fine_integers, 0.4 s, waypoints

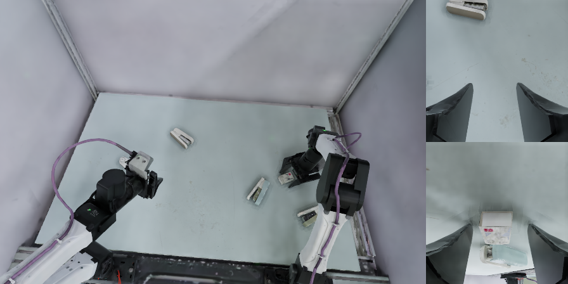R 371 -314 12, -7 15 -99, -90 -43 0, 64. L 271 176 158, 82 -41 -39, -44 -90 1, 50. Camera -84 -28 938, 54 2 -84, 7 -100 2
37068,-31368,1170,-25702,16320,2189,6442,27078,17618,15815,23649,-5416,15577,4966

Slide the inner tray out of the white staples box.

36991,-31116,643,-25779,16210,2225,5681,27080,17617,15818,23699,-5329,15641,4978
